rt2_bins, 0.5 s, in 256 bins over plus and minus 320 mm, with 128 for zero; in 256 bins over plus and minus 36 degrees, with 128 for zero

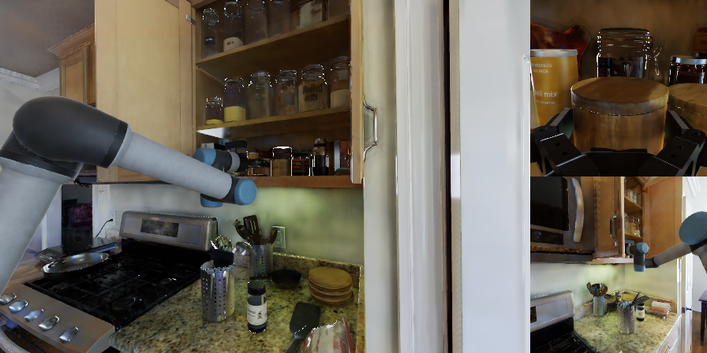R 790 -98 563, 97 -23 -4, -23 -97 0, 83. Camera -29 -500 518, 91 42 0, 42 -91 -1

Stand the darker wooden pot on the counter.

0 128 128 128 128 128 128 126
